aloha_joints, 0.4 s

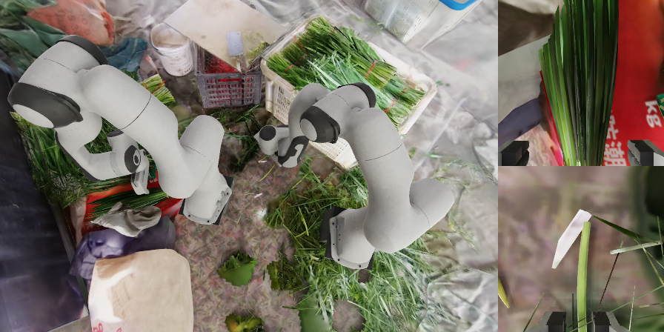R joints 49 64 -1 -109 -57 169 7, 304 98 19, 14 -10 -99, 59 80 0, 19. L joints 82 37 13 -148 64 162 -47, -52 594 138, -40 -23 -89, 76 46 -46, 75. Camera -208 81 1160, 34 9 -94, 28 -96 1
[1.431, 0.640, 0.221, -2.591, 1.108, 2.820, -0.820, 0.97, 0.851, 1.119, -0.010, -1.905, -1.000, 2.947, 0.119, 0.24]

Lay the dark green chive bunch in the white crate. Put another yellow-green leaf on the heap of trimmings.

[1.468, 0.823, 0.258, -2.448, 1.125, 2.875, -0.822, 1.00, 0.848, 1.139, -0.006, -1.884, -0.997, 2.944, 0.115, 0.24]
